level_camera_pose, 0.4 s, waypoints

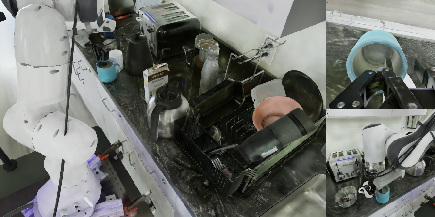R -288 698 1002, 0 100 0, -66 0 75, 40. Camera 775, 0 71 70, 100 0 0
R428675500500600500434500575040

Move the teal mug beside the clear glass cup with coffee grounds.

R428674500500600500434500575022
